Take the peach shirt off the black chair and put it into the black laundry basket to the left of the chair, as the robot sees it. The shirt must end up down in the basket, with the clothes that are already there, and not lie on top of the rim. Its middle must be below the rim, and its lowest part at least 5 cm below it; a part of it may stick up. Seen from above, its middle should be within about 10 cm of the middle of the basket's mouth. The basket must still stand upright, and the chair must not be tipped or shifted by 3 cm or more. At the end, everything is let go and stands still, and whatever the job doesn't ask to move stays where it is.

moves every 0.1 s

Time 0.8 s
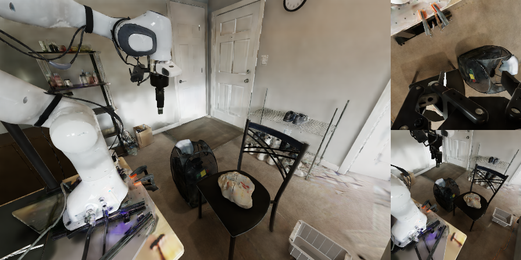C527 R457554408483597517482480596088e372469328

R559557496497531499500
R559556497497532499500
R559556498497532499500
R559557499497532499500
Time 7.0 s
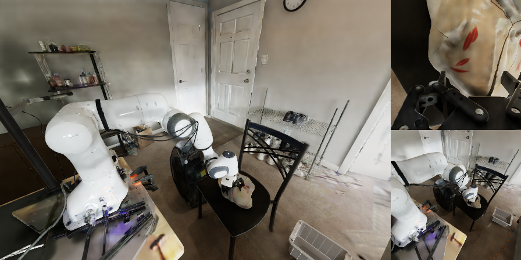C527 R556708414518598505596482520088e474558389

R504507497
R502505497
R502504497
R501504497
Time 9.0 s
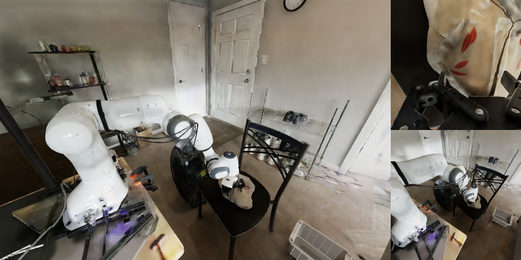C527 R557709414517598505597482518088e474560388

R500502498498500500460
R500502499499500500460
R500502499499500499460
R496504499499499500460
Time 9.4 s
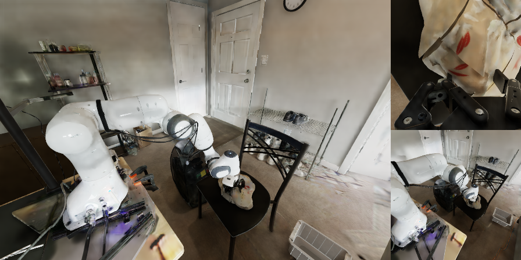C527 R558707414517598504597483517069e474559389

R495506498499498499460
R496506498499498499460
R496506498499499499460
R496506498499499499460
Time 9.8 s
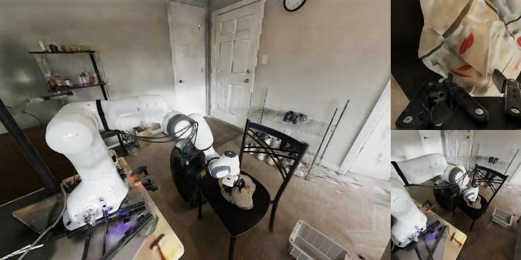C527 R558708414517599504597483517066e473559389

R496506497
R496506497
R496506497
R496506497
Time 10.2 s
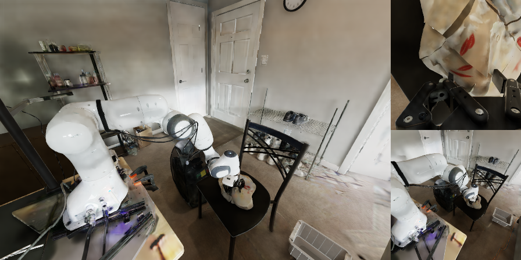C527 R558708414517599504597483517065e473559389

R496500497
R497494498
R497483498
R497473499
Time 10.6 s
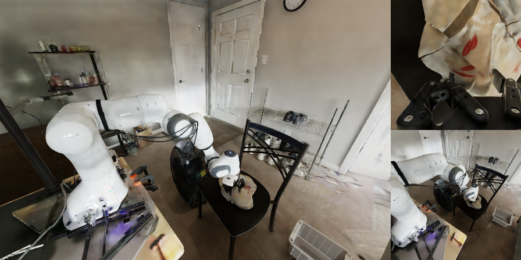C527 R558707414516599504597483517059e474558389

R498459500499499499460
R498449501499499499460
R497438502499499499460
R493432503499498500460
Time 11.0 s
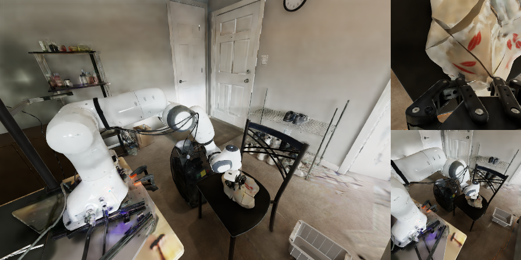C527 R561697416518598504597482517034e474549390

R489426503499498500465
R487422502499498501467
R483419502498498502467
R480418502498498502468
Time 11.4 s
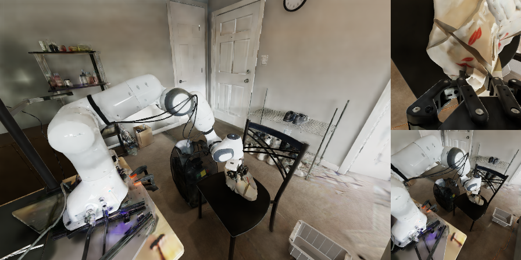C527 R563679418519598504597480517032e473534392

R478418503499495502490
R475419505499493502490
R473420505500490501490
R472421505499489501490
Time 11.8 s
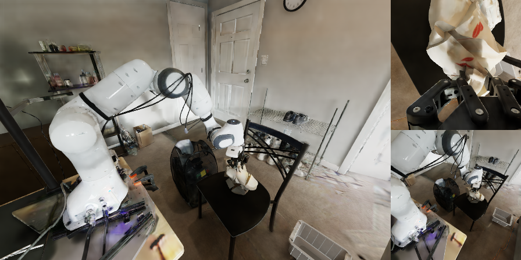C527 R563659422520598506596480521032e469517393

R471421506499488501490
R470422508499487500490
R471429507499487500490
R471436505499488500490
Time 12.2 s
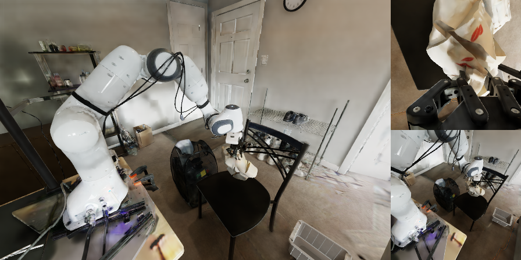C527 R561640428520598508593478529032e463503393

R474455499499491501490
R477471494499493501490
R480484491498494501490
R483490491498495500490
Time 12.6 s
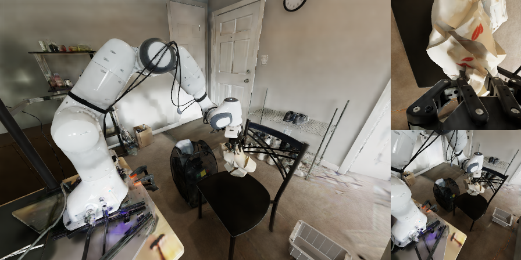C527 R558633429519598509592479532032e460497391

R485491492498496500490
R486489494499496500490
R488489495499497500490
R490491495
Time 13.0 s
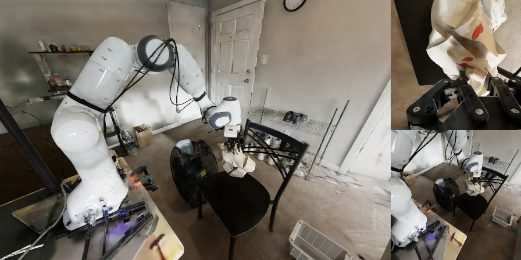C527 R556631428519598509591479535032e459495390

R492496496
R495500497
R498503498
R501504499
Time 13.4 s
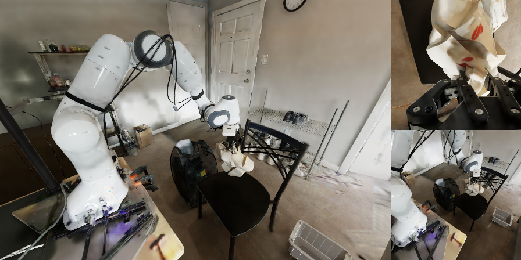C527 R554630427518598508591480536032e458493390

R503503500
R504502501
R504502502
R503502502
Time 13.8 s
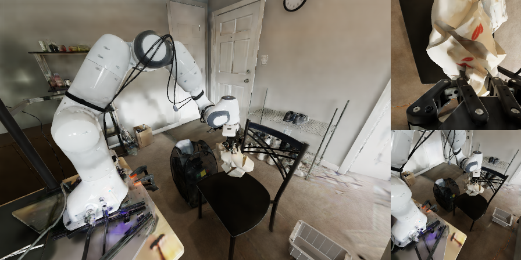C527 R554630427518598508591480536032e458493390

R503502502
R503502502
R503503502
R503502502
R503502502
R503501502
R503500501
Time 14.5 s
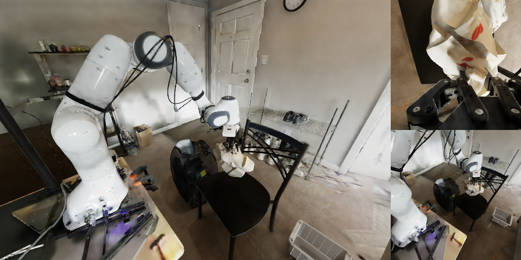C527 R554630427519598508591480536032e458493390

hold
hold
R494497508500498500490
R488495516501495500490
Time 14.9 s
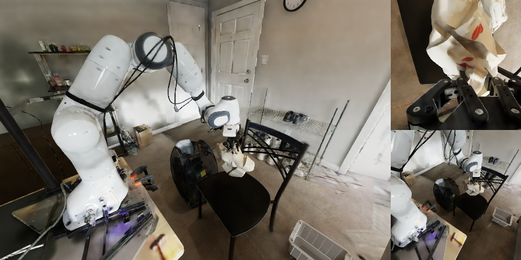C527 R555630428519598508591479537032e458494391

R478491530501491499490
R470486541501488498490
R460482553502485498490
R452478559502483498490
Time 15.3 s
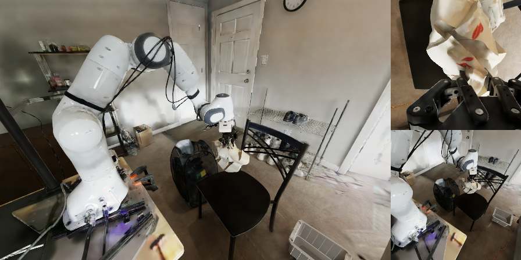C527 R549629441520597511586477546032e454493394

R447477559502483499490
R446477557502483499490
R446479555502483499490
R447481554502484498490
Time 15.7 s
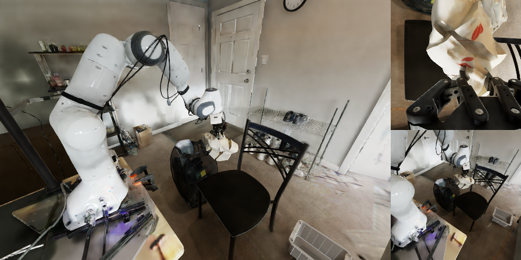C527 R536624462520597516576474559032e448491399

R447484554502482498490
R448486554502480498490
R448487555502478498490
R451488557502477497490
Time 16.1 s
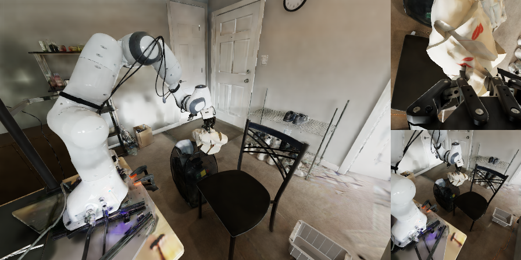C527 R521621481519596521563472573032e442490403

R454489559502477497490
R455491561502477497490
R456495563502478497490
R457499564502478497490
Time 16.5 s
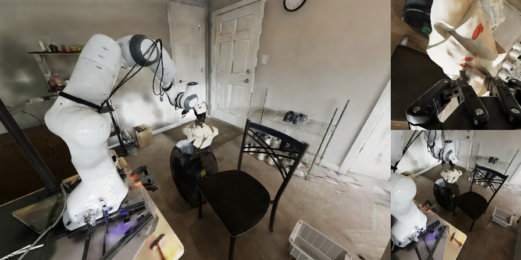C527 R509618498517595527546468583032e439491406

R458502565502479497490
R458504566501479498490
R460504564501480498490
R462503562501481498490
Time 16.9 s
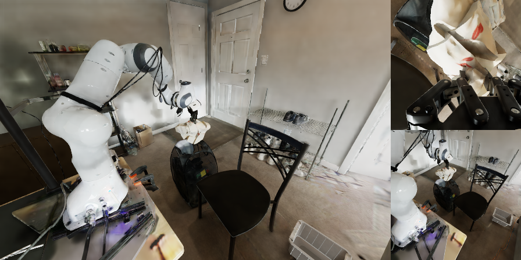C527 R494619519514594532525465590032e436497413

R468503555501484499490
R473502548500486499490
R480502538500488499490
R485501530500490499490
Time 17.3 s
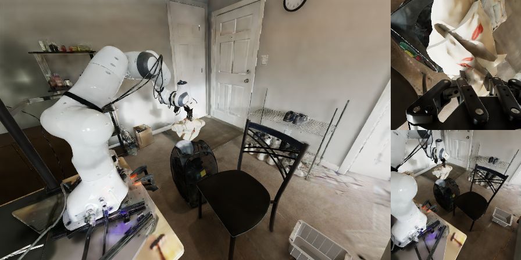C527 R485619533512593535512464592032e434503417

R492501519500494500490
R496501511500496501490
R499500505
R499499503
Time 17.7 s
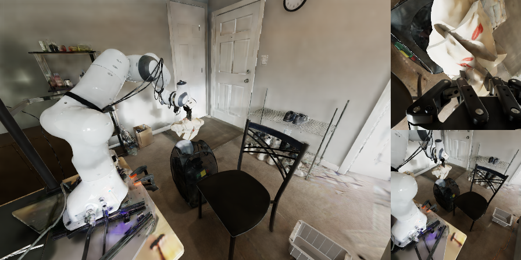C527 R484620537512593536509463593032e434506419

R498499502
R498498501
R499498501
R500499500
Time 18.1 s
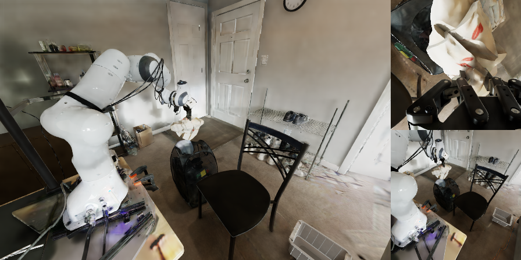C527 R484619537510593535508464593032e434506419

hold
hold
hold
hold
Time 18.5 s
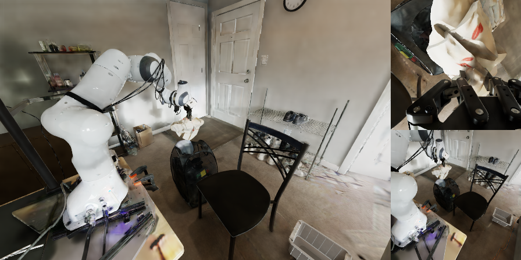C527 R484619537509593535508464593032e435506419

hold
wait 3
R499509500
R498518500
R497534501
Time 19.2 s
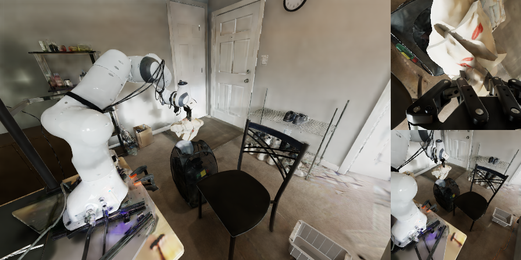C527 R483622536509593535508465593032e435508419

R496546503
R497555506
R498561507
R499562509
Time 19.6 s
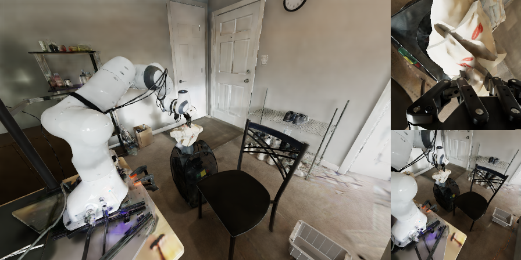C527 R482638535508594533508466594032e436517422

R500562510
R501561511503500498490
R501560512503500498490
R501560512503500498490
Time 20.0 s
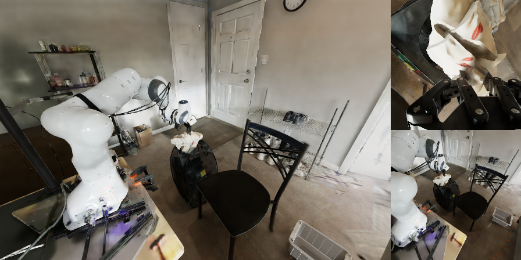C527 R481657535508594533509467594032e437532425

R502560513503500498490
R500560513503500498490
R499561513503500498490
R494557511503500498490
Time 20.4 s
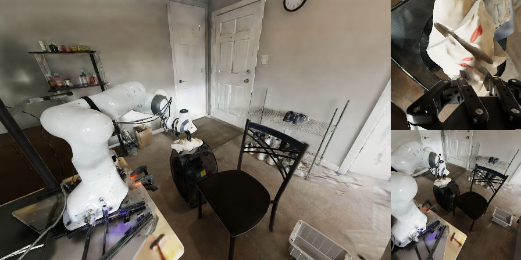C527 R481674535508594533509466594032e437549425

R489554510503500498490
R488547506503500498490
R484543503
R483538499
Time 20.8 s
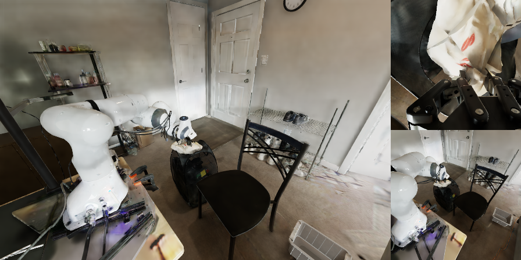C527 R481686536510593536509464593032e435565422

R483536494
R483535490
R482534487
R481530487498498500490
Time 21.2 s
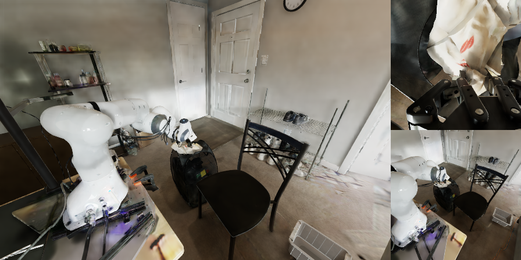C527 R482690536511592537510462592032e434572420

R480528488497497500490
R479526489497497500490
R479525489497496500490
R478525489497496500490
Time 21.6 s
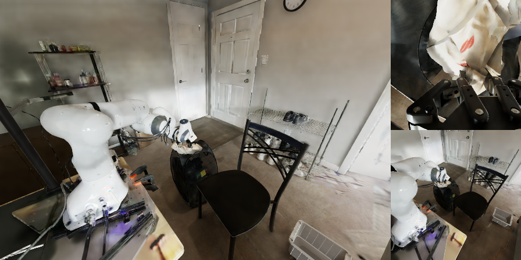C527 R482690536511592538511461592032e434573420

R478525489496496500490
R478525489496496500490
R478525489496496500490
R478525488496496500490
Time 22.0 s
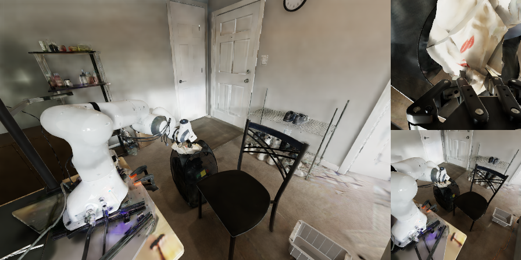C527 R483690536511592538511461591032e434573420

R478525488496496500490
R478525488496496500490
R478525488496496500490
R478525488496496500490
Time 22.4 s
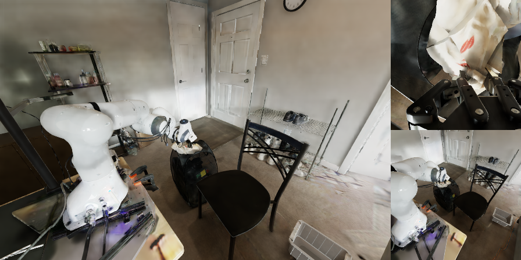C527 R483690536511592538511461591032e434573420

R500500500500500500490
hold
R498502499
R495505497
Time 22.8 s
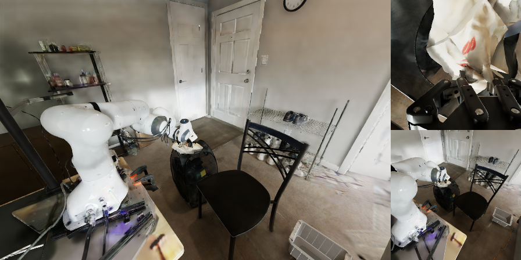C527 R484689536511592539511460591032e434573419

R495505497
R495505497
R495505497
R495505497
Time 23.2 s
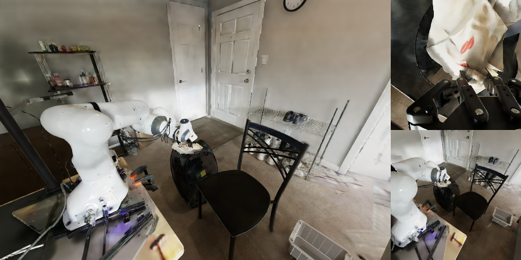C527 R484689536511592539511460591032e434573419

R495505498
R495504498
R495504498
R496503498
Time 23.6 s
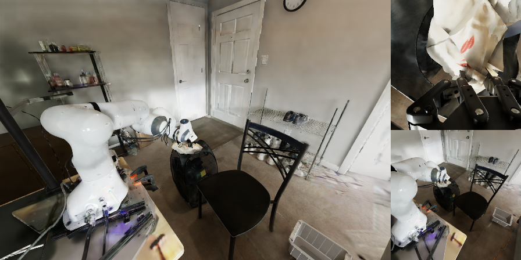C527 R483689536511592538512460591032e434573419

R496503498
R496503499
R497503499
R497502499
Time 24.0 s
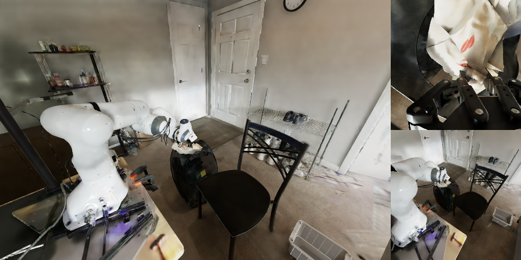C527 R483690536511592538511460591032e434573420

R498502498
R498502498
R498502498
R500503493498499500490
R503503488497498500490
R506504480496496500490
R509505475495495500490
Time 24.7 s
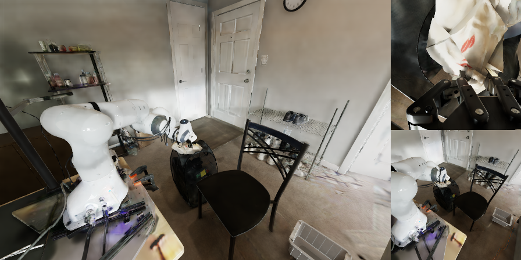C527 R483690535511592538511461591032e434572420

R509506475495495501490
R508508473495496501490
R508510473496496500490
R508510474497497500490
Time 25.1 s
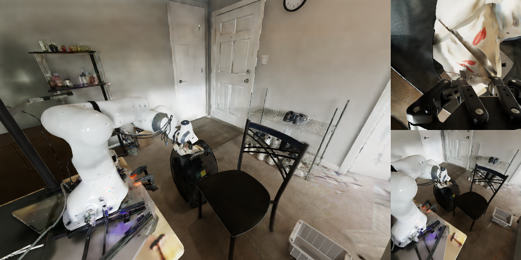C527 R484693529510593535508464593032e436569421

R509504481
R510495490
R510490495
R510487498
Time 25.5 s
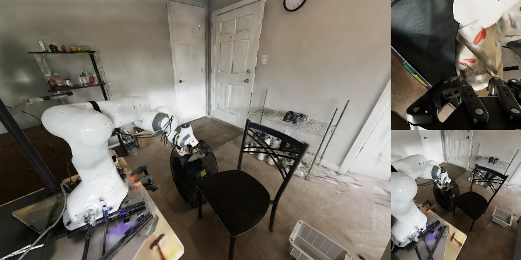C527 R484698523509594533506467594032e437568420

R511487500
R511484503503502501490
R511483506503502501490
R511481508504502501490
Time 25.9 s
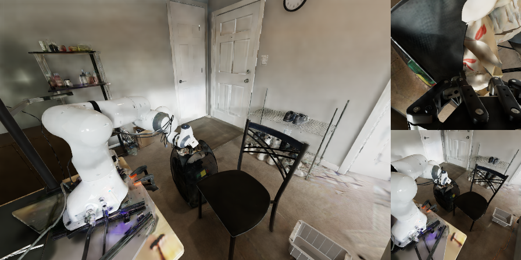C527 R484699522509594532505468595032e438568420

R511480509504502501490
R511481509504502501490
R511481509504502501490
R509484508503502500490
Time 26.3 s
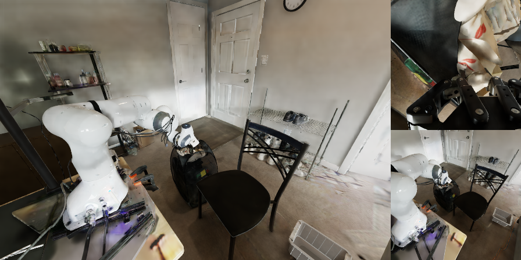C527 R485697523509594534507466594032e439566420

R506489505
R502495501
R498501499
R497504497
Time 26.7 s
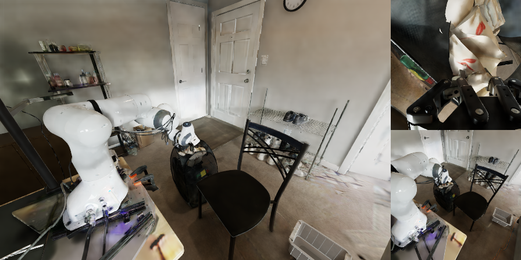C527 R487693524509593535507464593032e440564420

R498505497
R499504498
hold
hold
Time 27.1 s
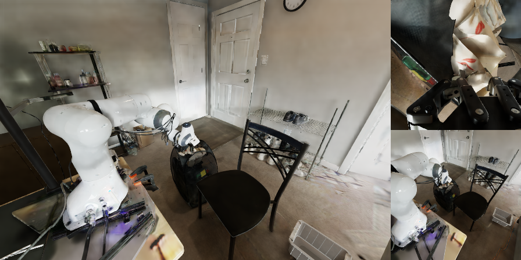C527 R486694523509593535507465593032e440564420

hold
hold
hold
hold
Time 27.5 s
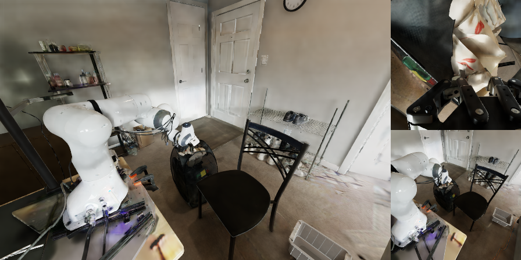C527 R486694523509593535507465593032e440564420

hold
R498504503
R496508505
R495510506
R493512508
R494510507
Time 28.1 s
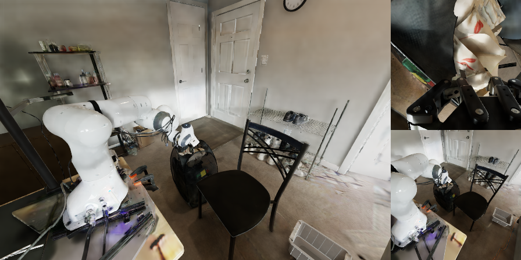C527 R485696524509593535508465593032e439566420

R496507507
R498504505
R499502505
R500501504
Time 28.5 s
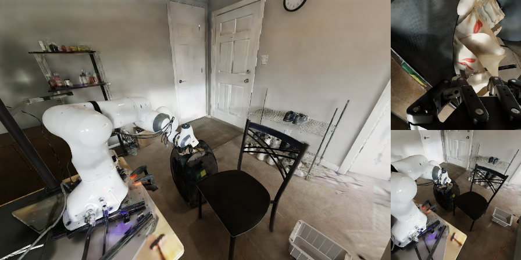C527 R485697525509593535508464593032e438569420

R500501504
R500502503
R500502502
hold
